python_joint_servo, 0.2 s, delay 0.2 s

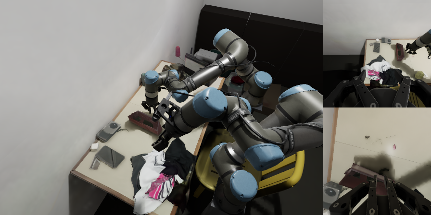R joints -41 -132 -67 -69 91 123, 597 107 94, 1 0 -100, -96 -27 -1, 26. L joints -46 -54 -109 -85 71 39, 378 445 441, 51 0 -86, 1 -100 0, 87. Camera 208 775 1050, 28 -58 -76, -90 -43 0
right.servo_j([-0.711, -2.312, -1.172, -1.199, 1.581, 2.151])
right.gripper.move(0.026)
left.servo_j([-0.797, -0.937, -1.901, -1.482, 1.244, 0.689])
left.gripper.move(0.087)

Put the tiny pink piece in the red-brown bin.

right.servo_j([-0.762, -2.233, -1.432, -1.029, 1.588, 1.930])
right.gripper.move(0.025)
